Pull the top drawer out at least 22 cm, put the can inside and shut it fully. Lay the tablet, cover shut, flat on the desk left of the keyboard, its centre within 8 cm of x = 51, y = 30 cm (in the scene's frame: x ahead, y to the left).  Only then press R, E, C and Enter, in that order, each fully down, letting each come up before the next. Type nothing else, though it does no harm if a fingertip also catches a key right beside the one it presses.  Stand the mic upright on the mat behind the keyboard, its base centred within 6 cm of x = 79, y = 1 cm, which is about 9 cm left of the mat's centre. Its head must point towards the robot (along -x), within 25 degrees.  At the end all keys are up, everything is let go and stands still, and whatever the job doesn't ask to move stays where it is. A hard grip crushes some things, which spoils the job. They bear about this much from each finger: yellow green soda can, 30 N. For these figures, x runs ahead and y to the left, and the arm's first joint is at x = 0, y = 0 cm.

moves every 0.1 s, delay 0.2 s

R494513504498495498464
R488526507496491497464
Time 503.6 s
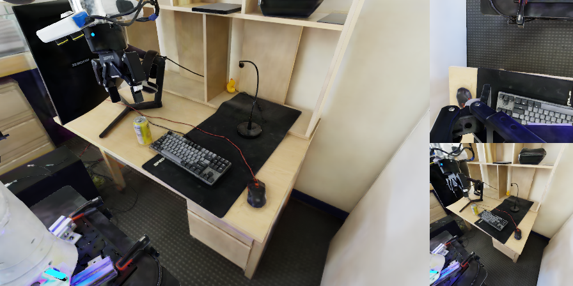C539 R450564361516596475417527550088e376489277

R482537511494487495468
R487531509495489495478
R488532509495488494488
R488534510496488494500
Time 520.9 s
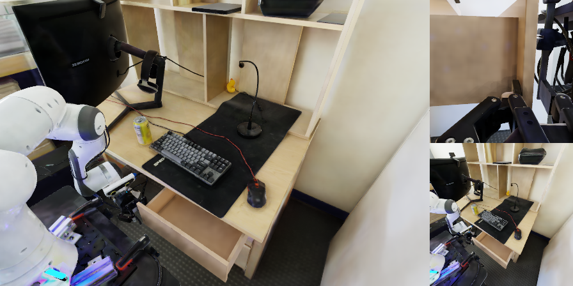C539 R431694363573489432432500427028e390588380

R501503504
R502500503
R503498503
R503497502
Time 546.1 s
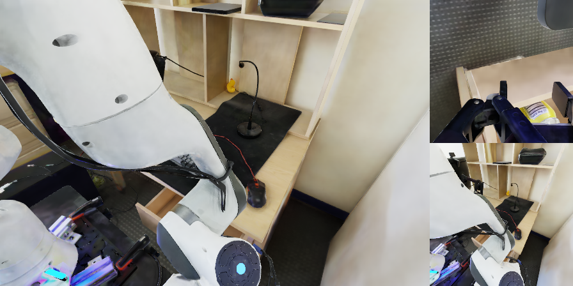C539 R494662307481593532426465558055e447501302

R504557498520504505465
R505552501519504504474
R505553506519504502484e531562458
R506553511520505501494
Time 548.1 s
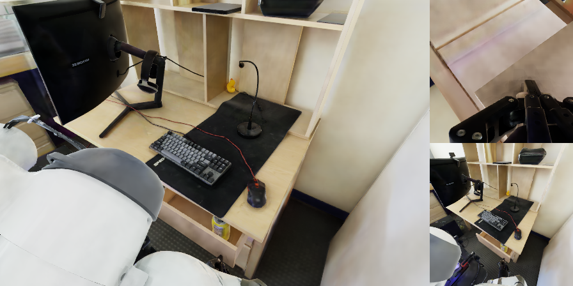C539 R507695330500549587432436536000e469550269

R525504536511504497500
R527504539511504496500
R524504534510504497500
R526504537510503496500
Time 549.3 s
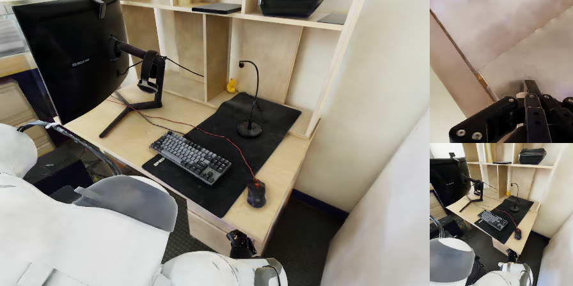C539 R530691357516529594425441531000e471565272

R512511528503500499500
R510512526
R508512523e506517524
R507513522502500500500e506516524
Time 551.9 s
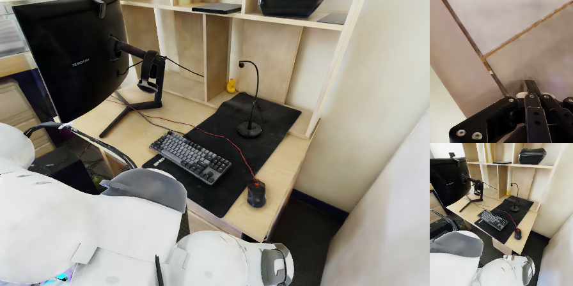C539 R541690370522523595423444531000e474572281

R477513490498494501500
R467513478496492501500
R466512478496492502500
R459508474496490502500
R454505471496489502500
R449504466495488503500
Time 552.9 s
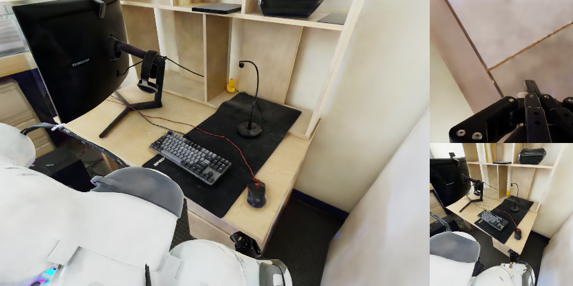C539 R532693354516530594420448531000e473566277

R454495474495488503500
R454490474494487503500
R453487473492486502500
R449484469490485502500
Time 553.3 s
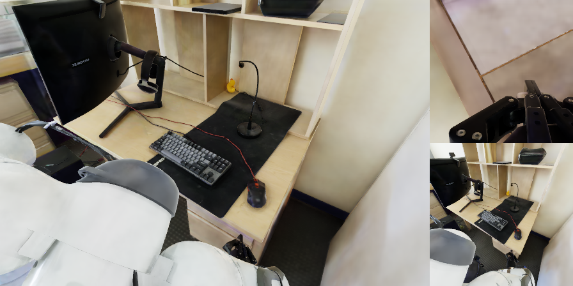C539 R525692345510536593417451528000e472559274

R456486475492487503500
R451478470489485502500
R445471464485482501500
R442459466480481500500
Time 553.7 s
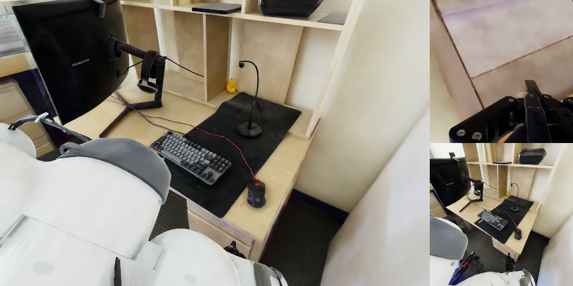C539 R518688337502543590414455524000e470548274

R444447469477480500500
R450436485475482499500
R456428498474483499500
R461424510474486499500
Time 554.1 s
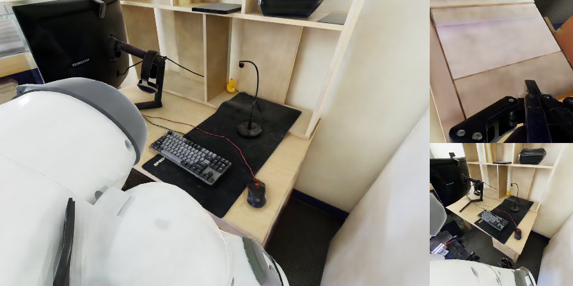C539 R508677328492556583409461517000e465531277

R465423515474488499500
R470427523475490498540
R475431528476491496540
R481440539478493494540
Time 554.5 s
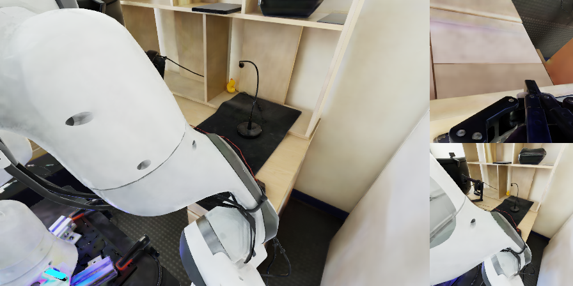C539 R502655332485572567405470512001e451506291

R487448547480494492540
R491461546484496492540
R494471542487497493540
R497478537489498494540
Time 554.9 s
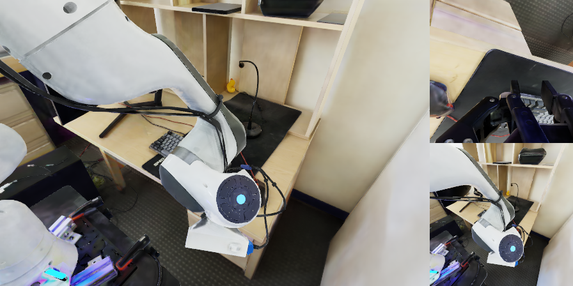C539 R499636345488585552402481508036e432491304

R499487524491499497538
R501487525492499497529
R502486528492499496520
R504483535491499495511
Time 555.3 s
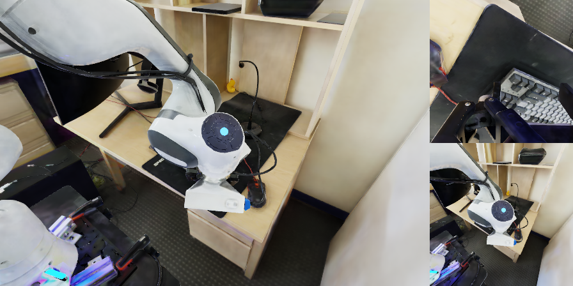C539 R499629357493589545401490505068e423488309

R503485531493499496500
R504483535493499495500
R506481536494499494500
R507479540494499493500
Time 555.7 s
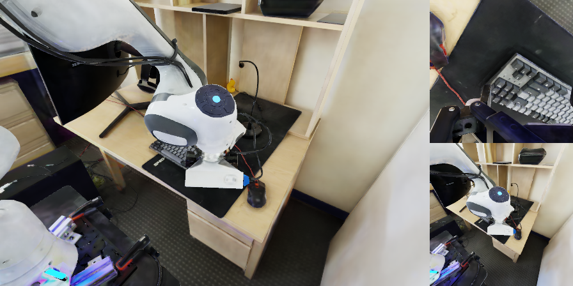C539 R499624366497592538400496502088e418486311

R505483533495500495500
R504483535495499494500
R504482537496499493500
R505479542496498492500
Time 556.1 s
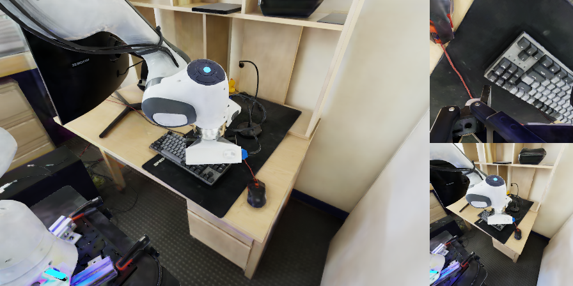C539 R500618376503594534400504499088e415486313

R503483535497499494500
R502477544497498491500
R502471552497497487500
R500465563499496483500
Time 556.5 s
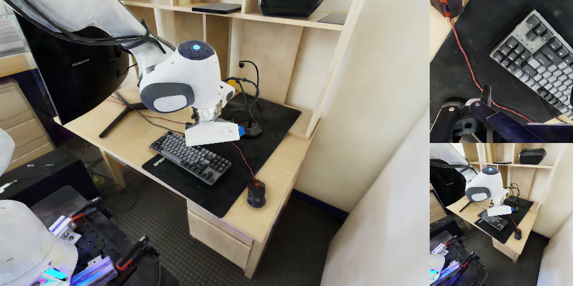C539 R500612387510594532401512494088e413486315

R496461570500495482500
R494460571501494481500
R494459570502493481500
R495459568503493481500
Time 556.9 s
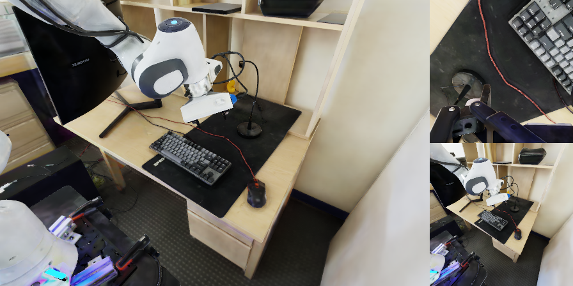C539 R500602404525592531406530487088e411485316

R495460567504493481500
R496460566506493481500
R497461566507493481500
R498462565509493482500
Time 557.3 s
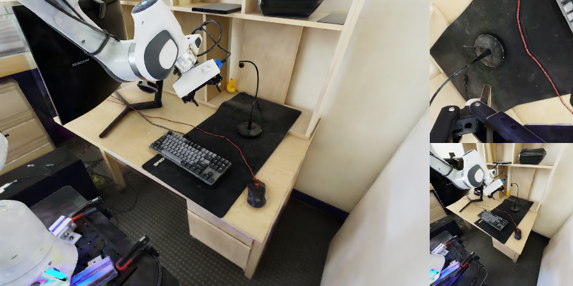C539 R496589423542583536417551478088e409485318

R500462564510493482500
R501461562512492482500
R502460560513492482500
R502460559514491482500
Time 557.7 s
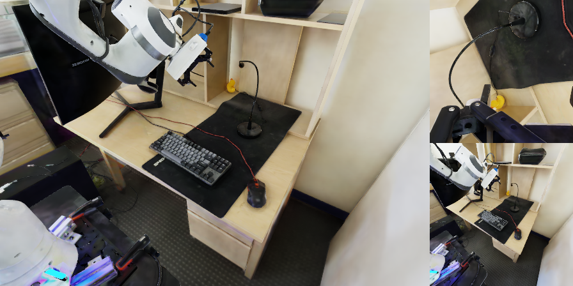C539 R493575440555570546433570474088e411486319

R502459558514491482500
R503459557515491482500
R504458557515491482500
R503456558516492481500
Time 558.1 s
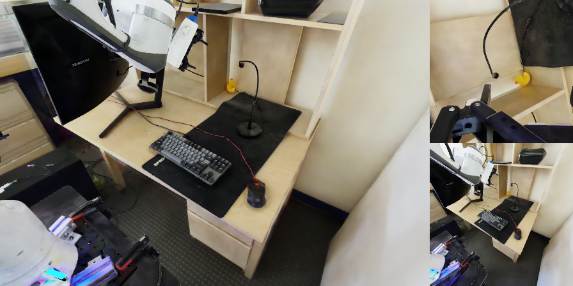C539 R489562455561551561453585475088e413487322

R502455560516491481500e514512525
R501454561516491481500
R500454561516490481500
R500455560516490481500
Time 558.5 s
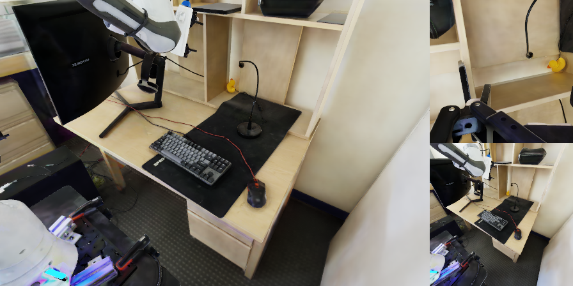C539 R487548468562530573475595482088e415489326

R501457559516489481500
R503471545513492488500
R504485531509495495500
R506496520506497499500
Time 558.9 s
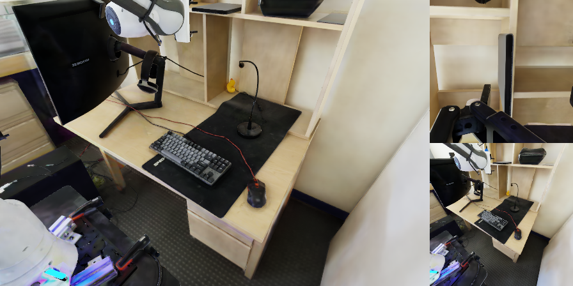C539 R485534482557507582497600493088e417491330

R506498515505498500500
R505499513505499501500
R504499512505499501500
R503501510504499501500
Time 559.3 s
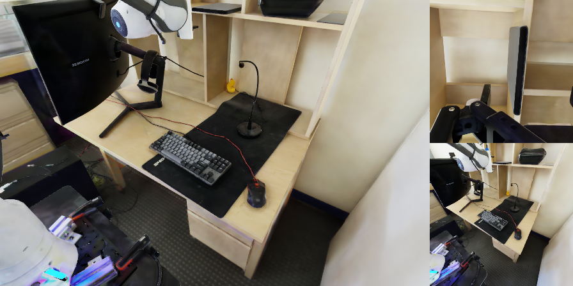C539 R485532486555503583501600495088e419492332

R503502507503499501500
R503501503
R503500500
R501498498
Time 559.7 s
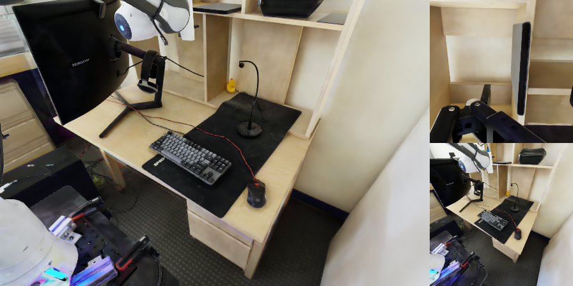C539 R485532489554500584500600499088e420494334

R500498498
R499499498
R498500498
R499500498
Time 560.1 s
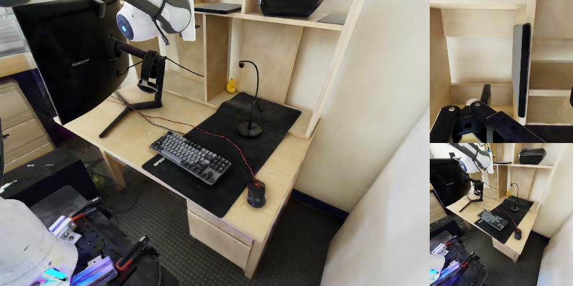C539 R486532489554500584500600500088e421494335

R499500497
R499500497
R499500497
R499500498
R508502509500499500483
R517503521499498500482
R518504523500497500486
R523508533499496501500
R527512541499495502500
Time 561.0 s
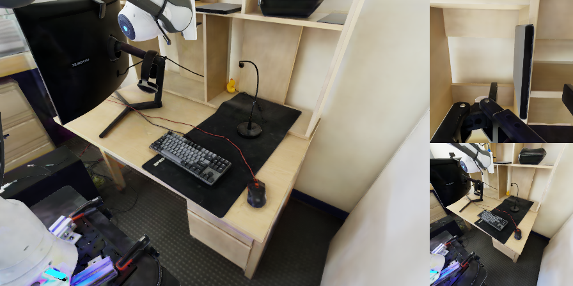C539 R488531490554499584501600501073e422495336

R522511536499496502500
R523510538499497502500
R522509536498498501500
R518506532498498500500e528537525
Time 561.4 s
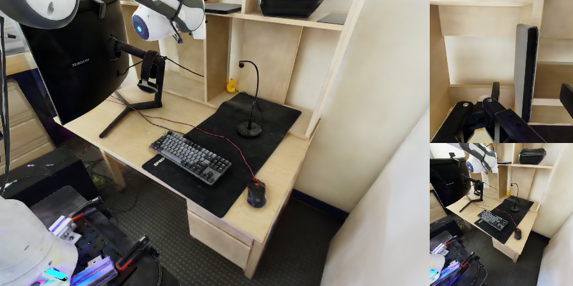C539 R493531497552498586501600501071e428500341

R517505530e526537524
R517506526
R518505523
R517505520
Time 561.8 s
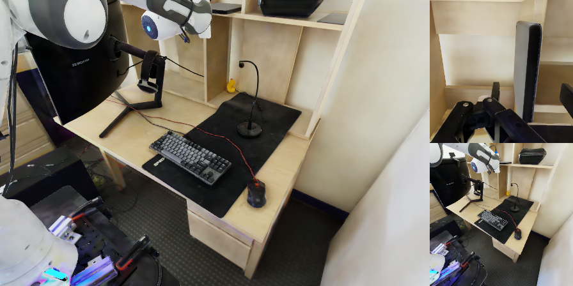C539 R496533506550498587501600501071e433508348

R513504516
R510504515
R510504514
R510504512
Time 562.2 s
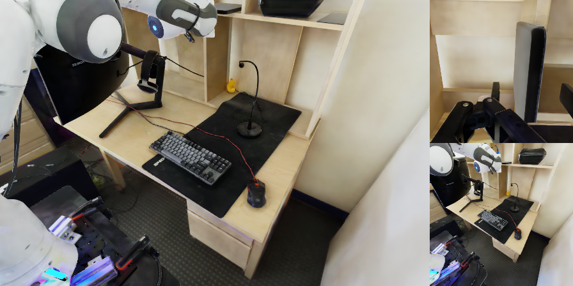C539 R499533510550498587501600501071e436514352

R511505511e513525511
R511505511e512526512
R510506509498500502460
R510506506498500502460
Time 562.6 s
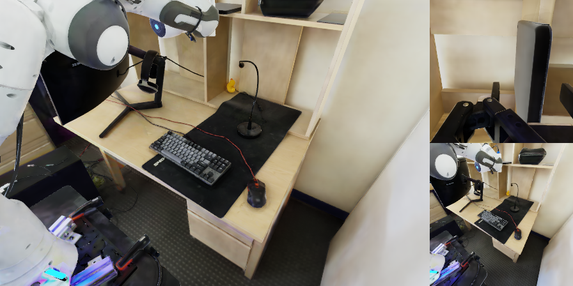C539 R500532513550498587502600501071e437518355

R509505504498500502460
R508503503499500502460
R506503502499500502460
R505504502499500501462
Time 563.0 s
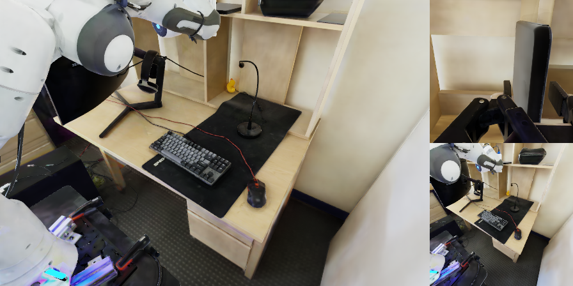C539 R501533514550499587501600501043e438520356

R505504502499500501472
R505502501499500500482
R505501500499500500485
R504501499499500500485
